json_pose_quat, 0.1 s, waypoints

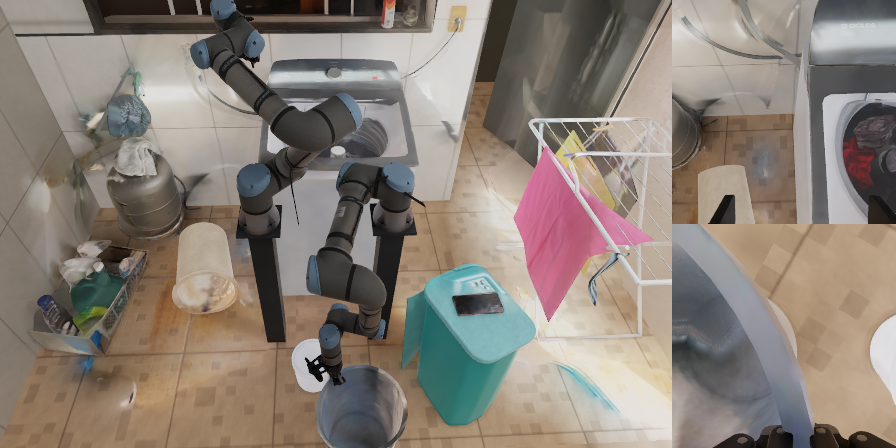R -408 -25 332, -12 -8 -99, 84 52 -14, 7. L 376 302 1262, 48 -1 -88, -3 -100 -1, 88. Camera -1206 22 2107, 68 -3 -73, -3 -100 1
{"right": {"position": [-0.408, -0.025, 0.332], "rotation": [0.033, -0.483, -0.873, 0.064], "gripper": 0.007}, "left": {"position": [0.376, 0.302, 1.262], "rotation": [0.001, 0.968, -0.015, 0.250], "gripper": 0.088}}

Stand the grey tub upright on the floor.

{"right": {"position": [-0.408, -0.025, 0.328], "rotation": [0.037, -0.484, -0.872, 0.060], "gripper": 0.000}}
